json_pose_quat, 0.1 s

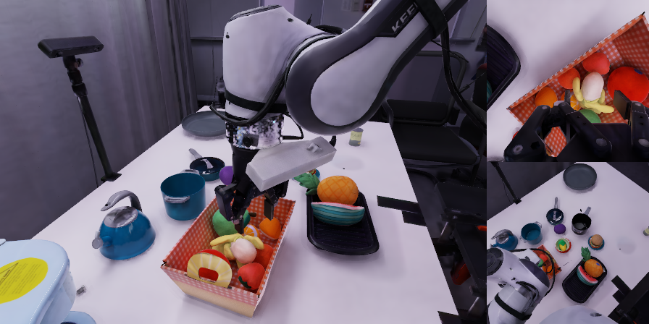R 608 120 138, -2 0 -100, 63 78 -1, 63. Camera 505 507 494, 26 -83 -50, -95 -30 -1
{"arm": {"position": [0.608, 0.120, 0.138], "rotation": [0.009, -0.335, -0.942, 0.001], "gripper": 0.063}}

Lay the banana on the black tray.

{"arm": {"position": [0.618, 0.121, 0.087], "rotation": [0.003, -0.331, -0.944, -0.001]}}
